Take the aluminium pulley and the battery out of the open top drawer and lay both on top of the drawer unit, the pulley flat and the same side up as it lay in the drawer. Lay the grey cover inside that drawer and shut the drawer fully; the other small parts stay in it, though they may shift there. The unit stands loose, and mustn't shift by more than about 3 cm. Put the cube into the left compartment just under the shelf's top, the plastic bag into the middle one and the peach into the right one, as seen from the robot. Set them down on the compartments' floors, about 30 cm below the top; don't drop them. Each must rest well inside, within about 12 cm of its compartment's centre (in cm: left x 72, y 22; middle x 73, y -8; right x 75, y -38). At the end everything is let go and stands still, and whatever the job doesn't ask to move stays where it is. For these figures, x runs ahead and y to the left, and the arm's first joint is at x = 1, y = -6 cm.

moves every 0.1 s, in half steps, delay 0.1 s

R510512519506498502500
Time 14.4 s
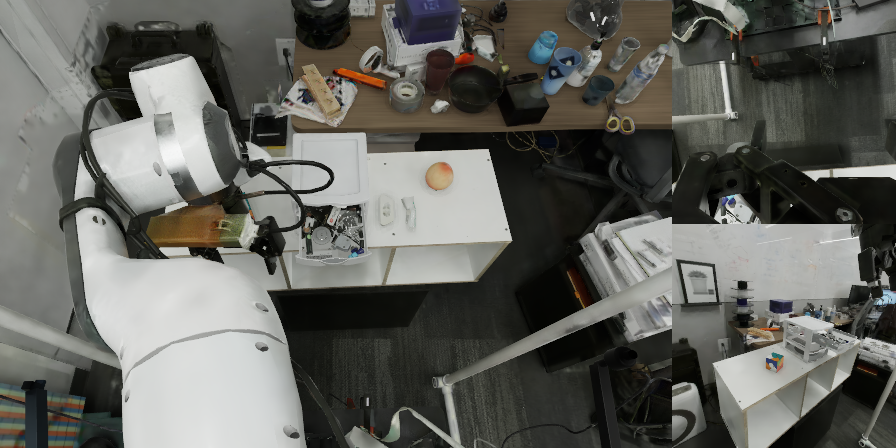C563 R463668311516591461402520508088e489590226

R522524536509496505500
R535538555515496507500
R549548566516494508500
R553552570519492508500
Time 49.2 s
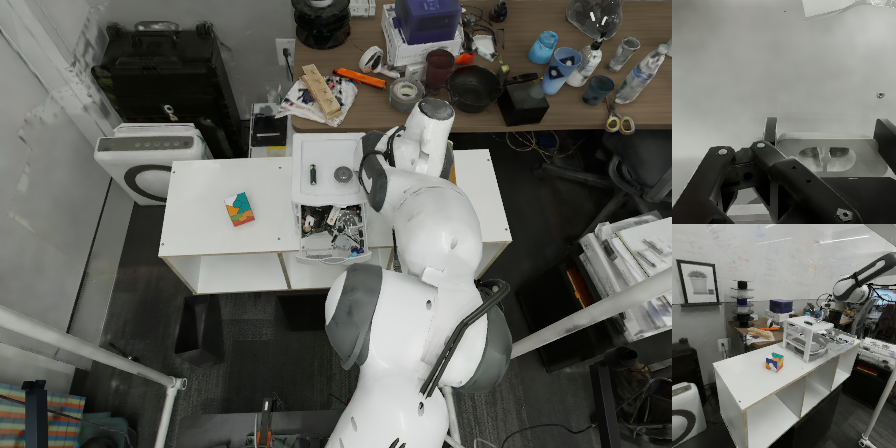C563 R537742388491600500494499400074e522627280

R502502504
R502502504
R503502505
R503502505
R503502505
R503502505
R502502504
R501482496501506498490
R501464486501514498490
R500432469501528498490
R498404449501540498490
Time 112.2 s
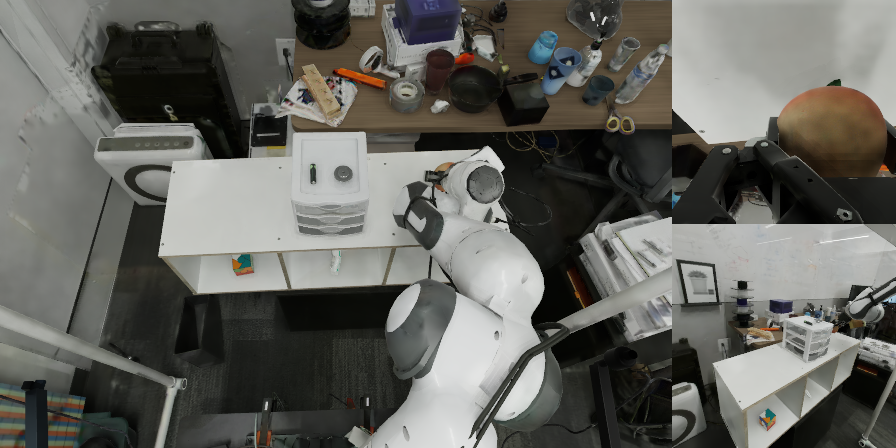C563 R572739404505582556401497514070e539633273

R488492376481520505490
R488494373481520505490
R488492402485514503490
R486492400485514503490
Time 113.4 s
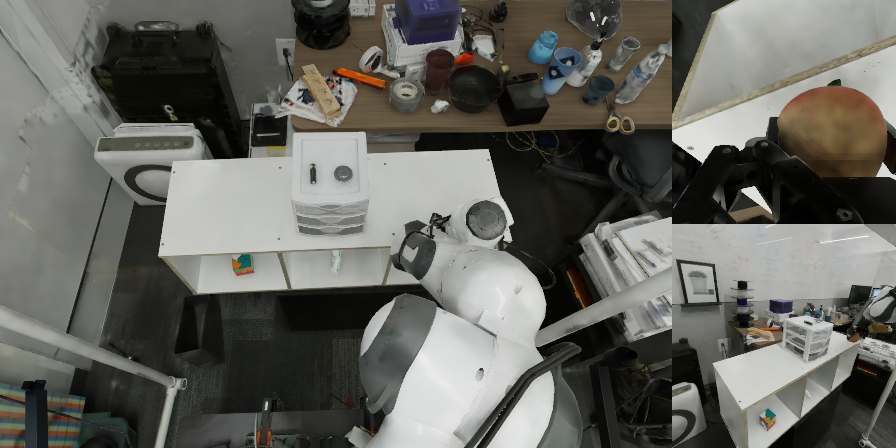C563 R573743367511592537408495539070e530614263

R482524412479518506490
R481536407478520508490
R481554417482514506490
R482566431489508504490
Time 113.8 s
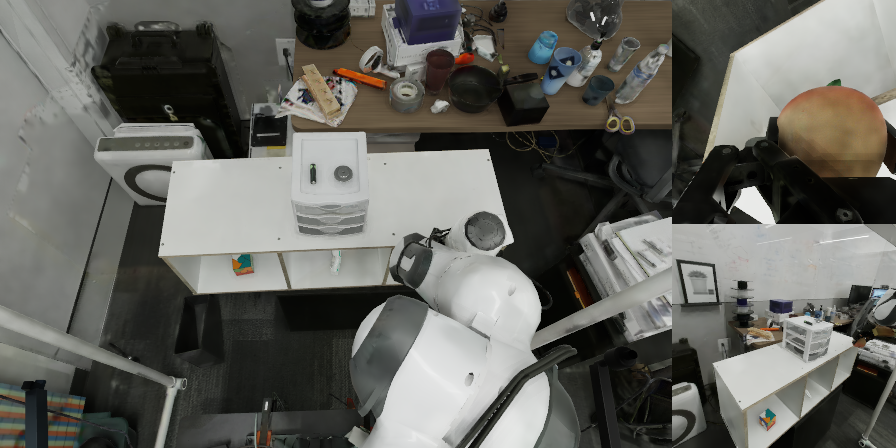C563 R572748356511595530412496548070e528612262

R483576445496504502490
R486588467
R486600483501500498490
R487604497504498498490
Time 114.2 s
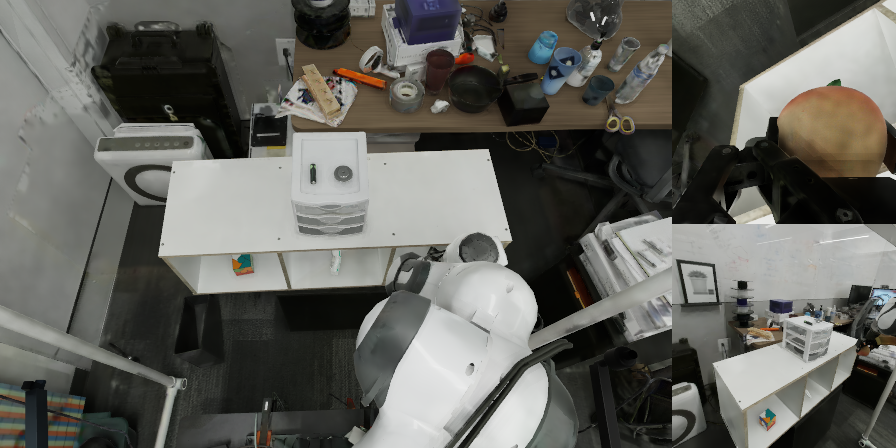C563 R571759348511596527414496551070e530615264

R489578504
R493578512
R497580516
R499588520503498497490
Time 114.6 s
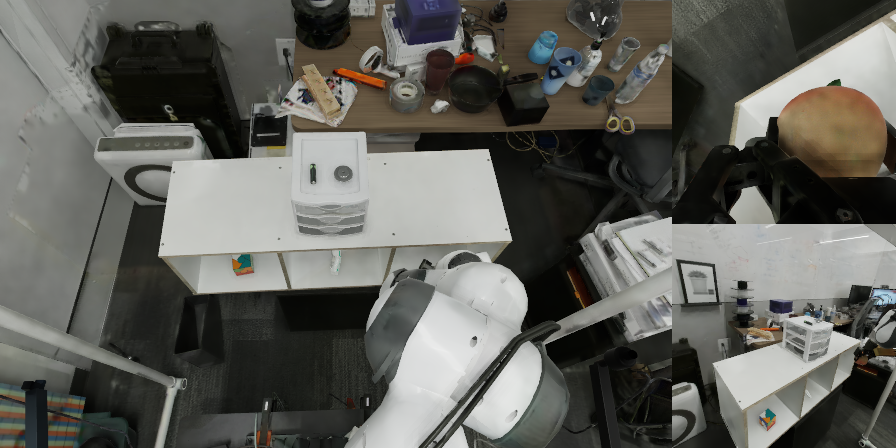C563 R569771346511595528414495551070e533623270

R498570519
R498578522
R499584523503498497490
R501594527
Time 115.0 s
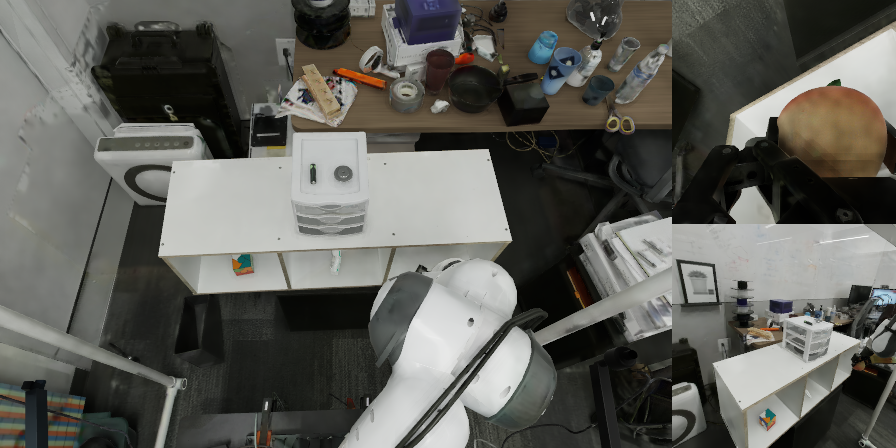C563 R569782347512595529414495551070e535631276

R499576523
R502578533505496497490
R505580541508496496490
R508588550509496495490
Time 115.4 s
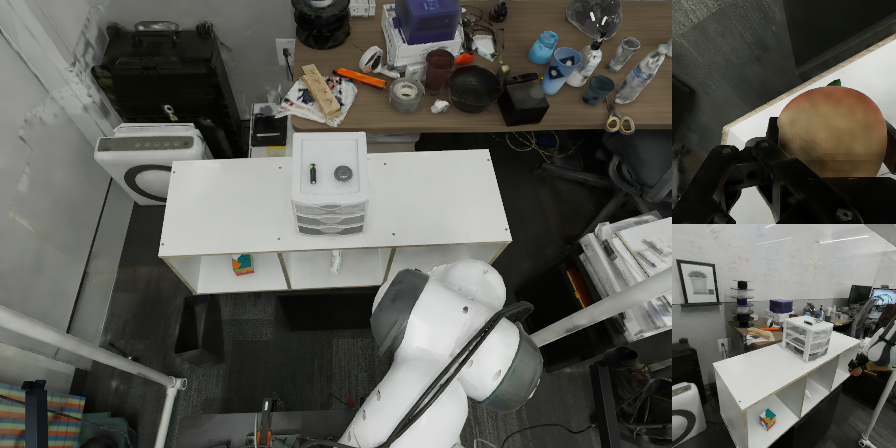C563 R568793350512594531414495550070e536641280

R505570541507496495490
R506570552509494492490
R512568564513492487490
R514570577516490484490
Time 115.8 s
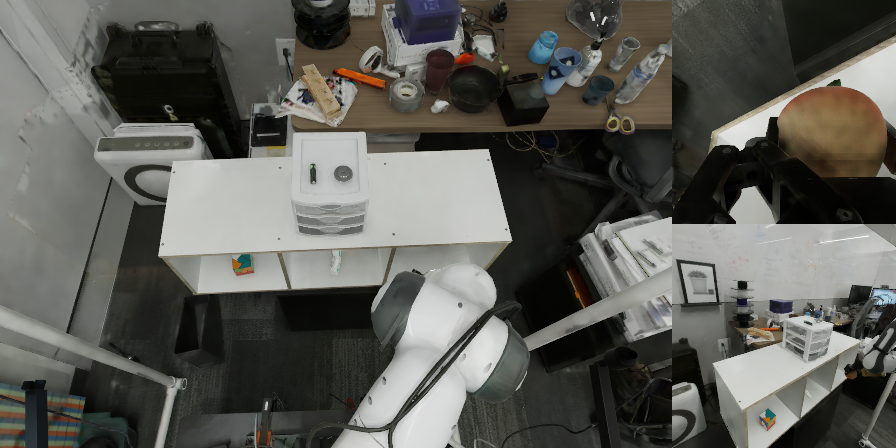C563 R569803355514593535413494550070e537653284

R511558561513490487490
R513558566513490487490
R518556575514490486490
R524556587517488483490
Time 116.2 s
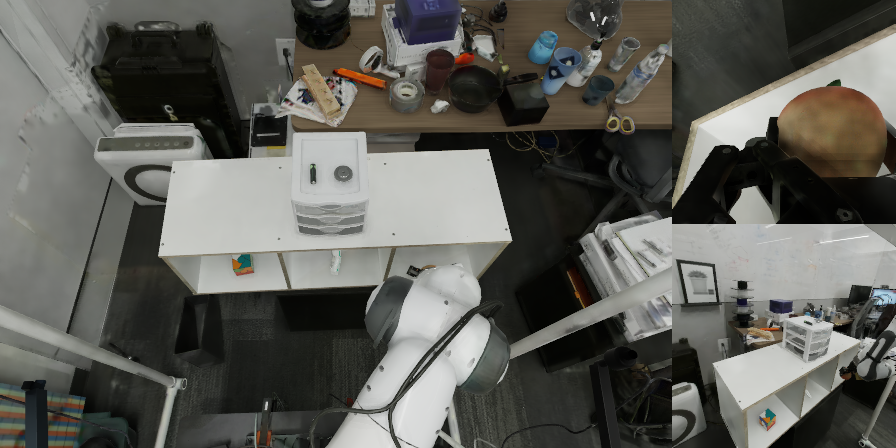C563 R571810363517589542412495547070e536665287

R518546569513490485490
R514546571511490486490
R512544570511490486490
R514540571511490486490
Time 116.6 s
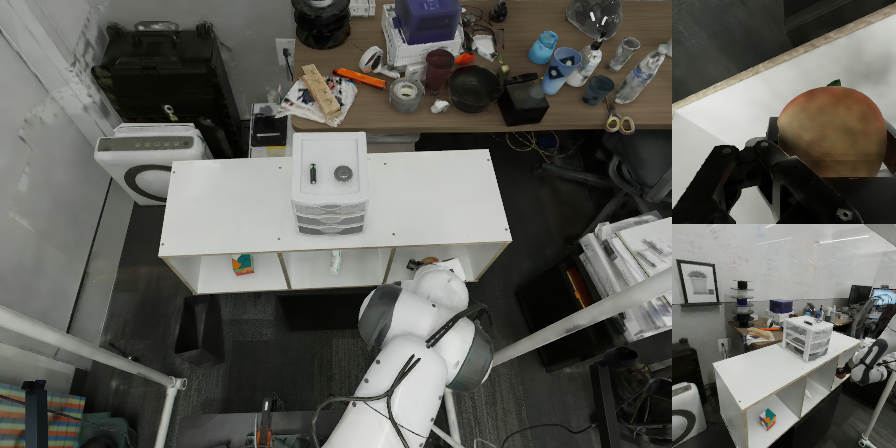C563 R573815373521585548410497544070e534676288

R512534557509492489490
R508530550506494489490
R504526545505494491490
R501522543504496493490
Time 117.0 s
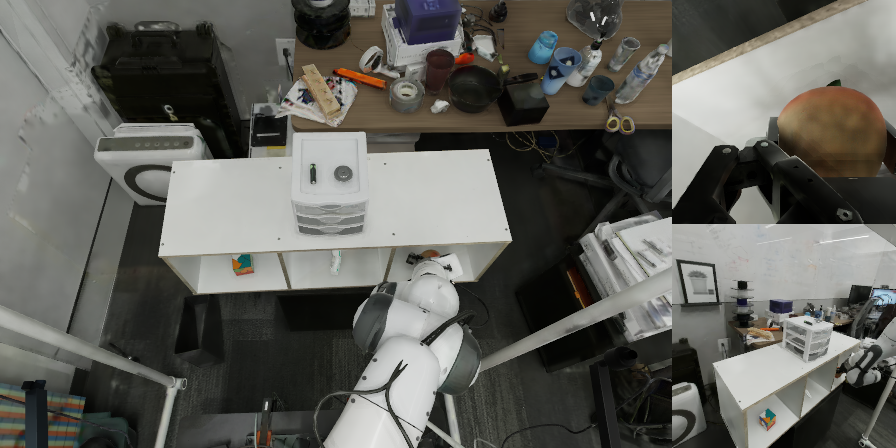C563 R575819380523582553410498543070e532686288

R499520538502496494490
R500518531499496494490
R501518524498496496490
R500522518495496496490
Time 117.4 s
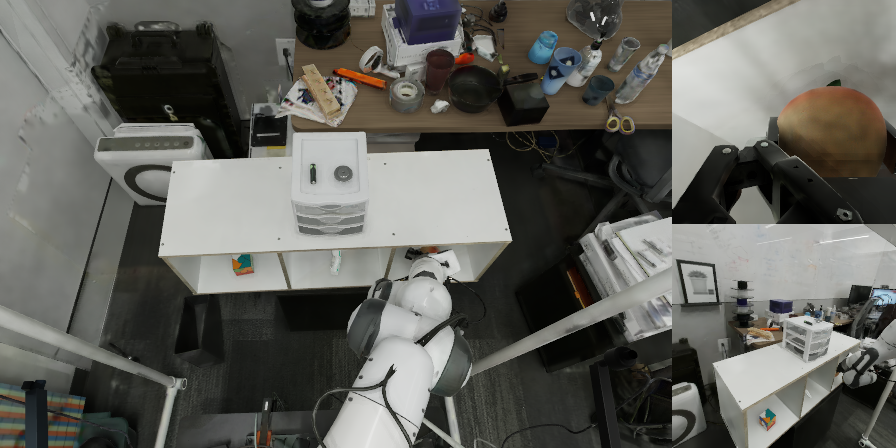C563 R575820385524579556409498542070e530691288

R501528514495496496490
R500528510494496498490
R499524507494496498490
R498520506494496498490
